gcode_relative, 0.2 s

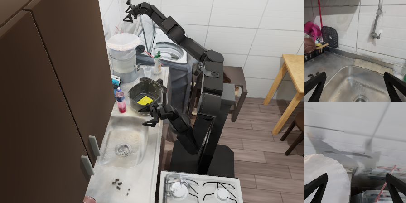R 810 -507 648, 89 2 -45, 11 -98 18, 99. L 495 260 399, 87 49 -1, 49 -87 6, 99. Base. Camera 246 1111 1470, 15 -67 -73, -98 -21 0

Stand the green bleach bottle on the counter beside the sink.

M100 (base) 9.7 0.1 -0.2
